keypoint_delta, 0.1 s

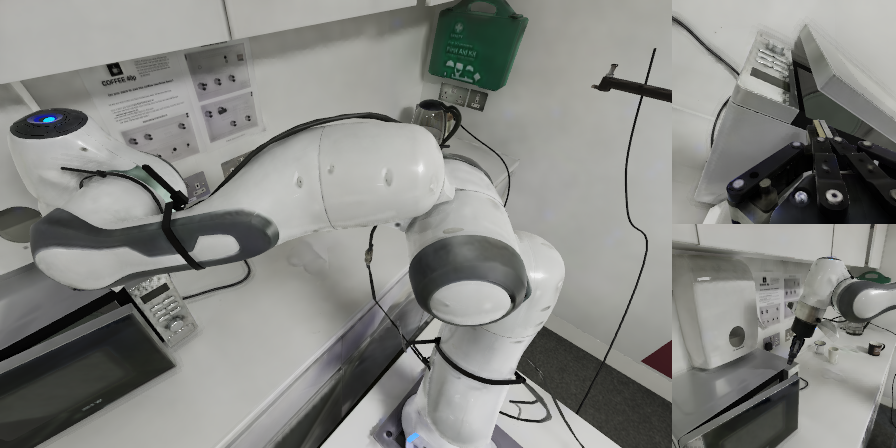R -416 466 354, -31 95 8, -31 -2 -95, 0. Camera 770, 0 67 74, 100 1 0

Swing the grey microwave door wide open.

R477512492514504505509504497
